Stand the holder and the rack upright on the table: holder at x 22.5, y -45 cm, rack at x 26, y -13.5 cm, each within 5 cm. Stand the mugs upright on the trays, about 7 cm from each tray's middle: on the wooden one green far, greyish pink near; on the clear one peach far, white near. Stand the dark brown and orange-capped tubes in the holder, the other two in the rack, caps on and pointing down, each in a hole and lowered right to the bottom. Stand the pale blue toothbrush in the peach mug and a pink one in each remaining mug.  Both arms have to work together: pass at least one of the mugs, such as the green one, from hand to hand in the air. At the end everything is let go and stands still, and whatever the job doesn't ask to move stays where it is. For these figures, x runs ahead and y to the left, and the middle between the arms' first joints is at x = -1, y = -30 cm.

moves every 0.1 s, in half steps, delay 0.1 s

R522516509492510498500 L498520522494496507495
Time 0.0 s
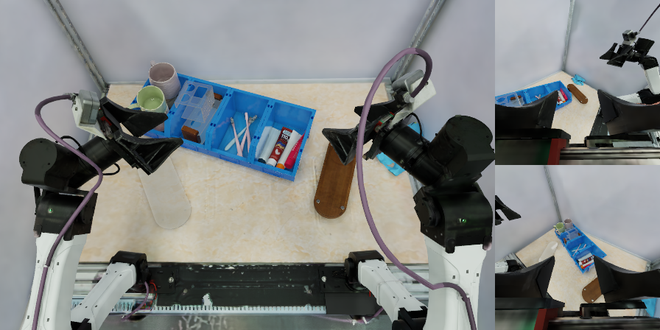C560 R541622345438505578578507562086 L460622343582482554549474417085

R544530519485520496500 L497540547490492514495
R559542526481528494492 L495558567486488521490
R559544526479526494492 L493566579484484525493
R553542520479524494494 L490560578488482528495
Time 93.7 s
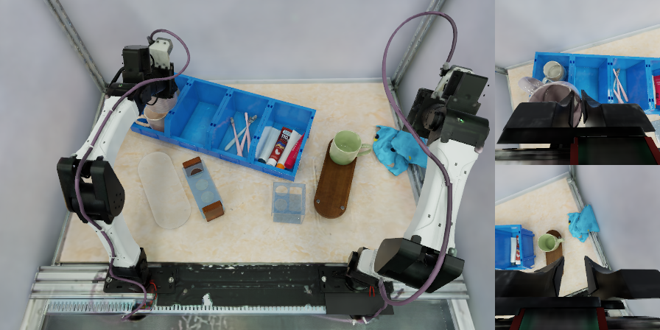C560 R603665370527568568593501462045 L440682425525554580596499470014

L576482420498528499490
L563482427498524499490
L570482425499526498490
L572484423496526499490
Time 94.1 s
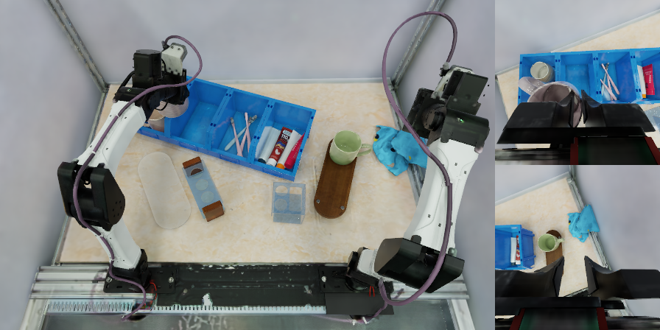C560 R603665370527568568593501462045 L450682419533555577592500461014

L576488418496526499490
L563488427496524499490
L564488425496524499490
L562488424496524499490
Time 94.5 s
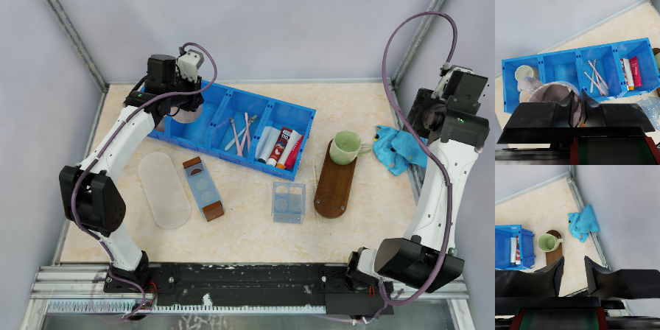C560 R603665370527568568593501462045 L462682412541556572587499451014

L572490419496526501490
L557492425494522500490
L562492424494524500490
L558494423494524500490
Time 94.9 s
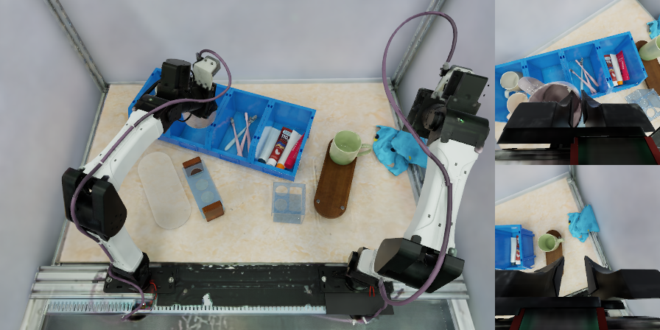C560 R603665370527568568593501462045 L473682405548557567581499442014

L566494417494526500490
L551492425496522501490
L556492423494524500490
L556492423494524500490
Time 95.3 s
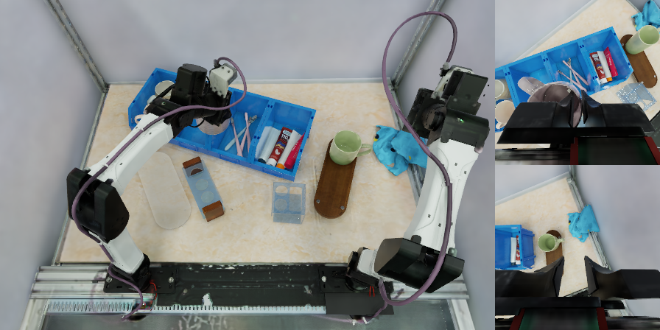C560 R603665370527568568593501462045 L483683399555558560575499434014

L562492418494526500490
L550490427494522500490
L555490426494524500490
L556490431494524500490
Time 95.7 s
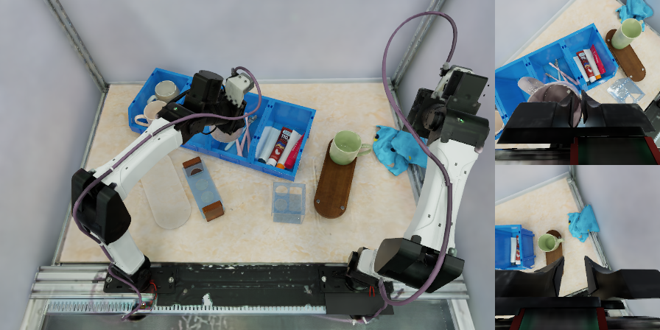C560 R603665370527568568593501462045 L493684391560560553567498426014

L565490427494526500490
L557488440496522501490
L564490439494524500490
L563500441493524502490
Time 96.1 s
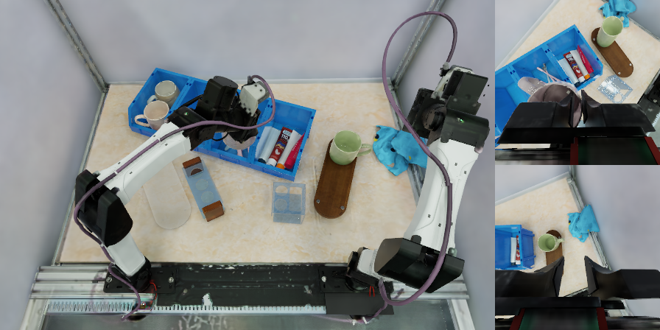C560 R603665370527568568593501462045 L503682383565560547559498420014

L569508435491526504490
L557510442491524504490
L560508438491524504490
L560504438491524504490
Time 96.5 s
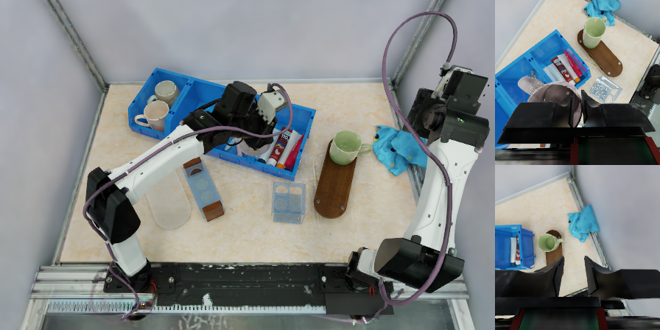C560 R603665370527568568593501462045 L513683376569561539551497414014

L567502434491526504490
L557502442491524502490
L556504435491526504490
L556506435491526504490
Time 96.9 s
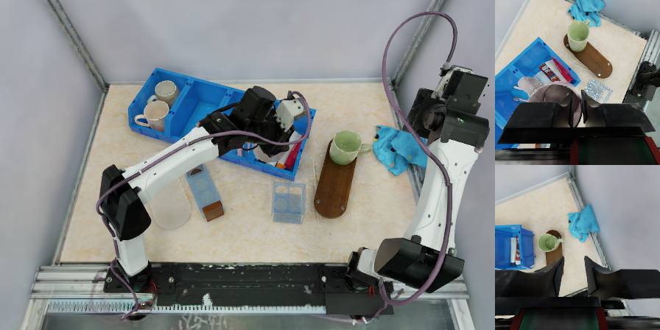C560 R603665370527568568593501462045 L524683369573561531542496409014

L566504432491528504490
L553504439491524504490
L555506433488526505490
L553508432488526505490
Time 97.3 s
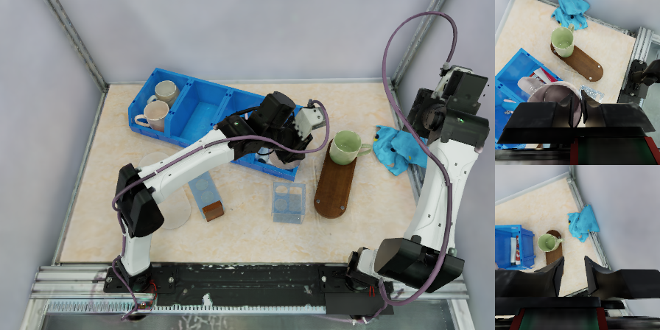C560 R603665370527568568593501462045 L534684363575562522532495405014

L562506431490528505490
L548508437490524505490
L547520432490526505490
L543530431490526507490
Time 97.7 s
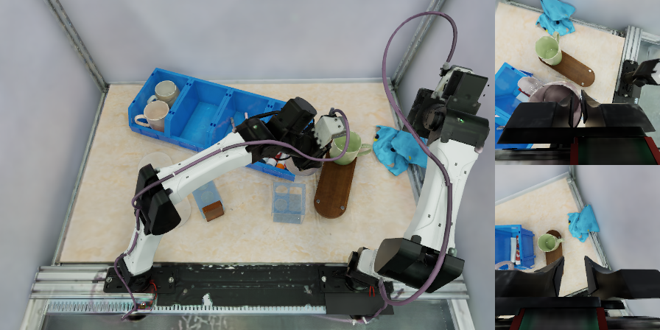C560 R603665370527568568593501462045 L545685357577562514522494403014

L551536434490526507490
L538528442490522505490
L536536440490522505490
L532542441490522505490
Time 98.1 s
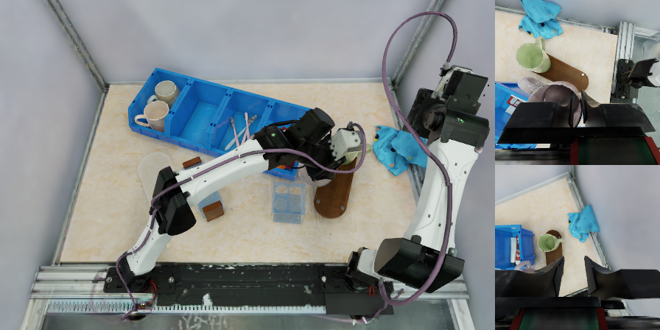C560 R603665370527568568593501462045 L554691351577564506514493401014

L542546441493524504490
L536540448493520504490
L536542463493518502490
L531534478494514500490
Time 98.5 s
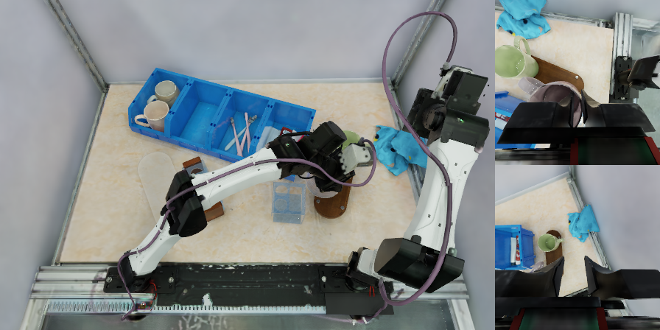C560 R603665370527568568593501462045 L560700345575567499507491401014

L529526492494512498490
L521514494497510497490
L514510496494508498490
L507506496494508498490
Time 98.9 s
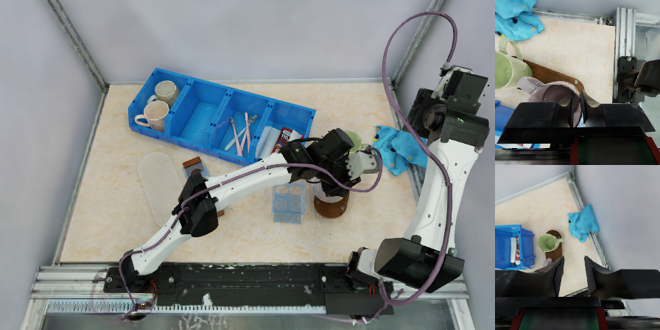C560 R603665370527568568593501462045 L565707345574567497504491400014

L509502498495506496490
L506506495494508498490
L504506493494506500490
L507504496494506498490
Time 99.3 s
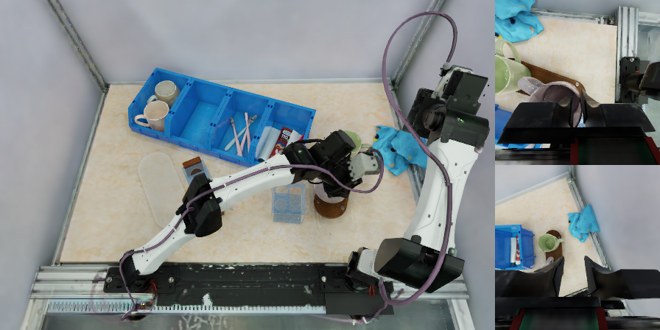C560 R603665370527568568593501462045 L567709346574567496503492400014

L503502497494506498490
L501502496494506500490
L499498496494506500490
L497492495494506500490
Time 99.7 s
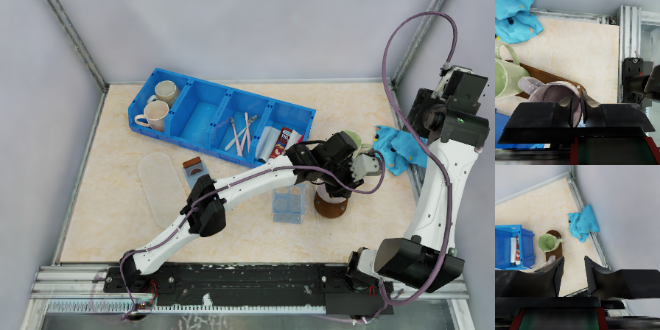C560 R603665370527568568593501462045 L569711347575566496502492400014

L488494492493506502490
L484494489491506504490
L484494489491506504490
L484494489491504504490
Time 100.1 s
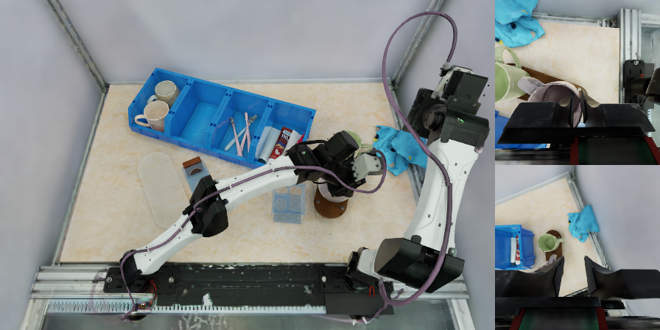C560 R603665370527568568593501462045 L570711347575566496502492400014

L486494492493504502490
L489496495
L492496498
L492496498
